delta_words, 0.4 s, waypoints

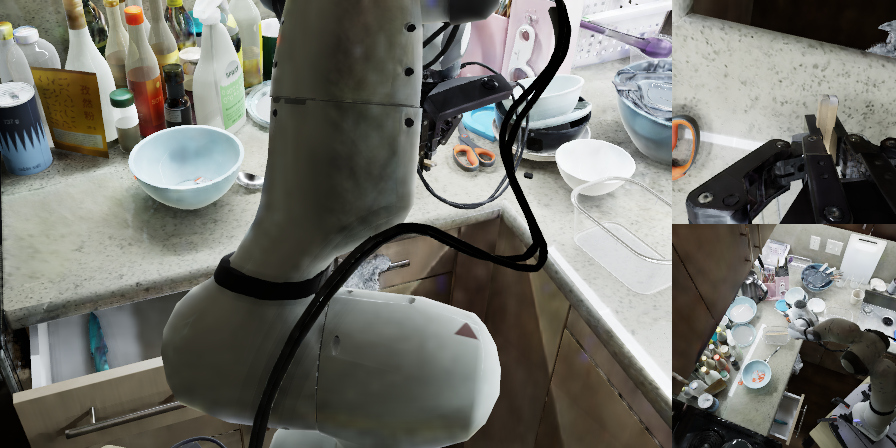R 137 708 1027, 0 100 1, -86 0 -51, 11. Camera 784, 0 63 78, 100 0 0

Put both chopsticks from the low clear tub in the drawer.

R left 2 up 88 near 29 tipnear 1 close 11
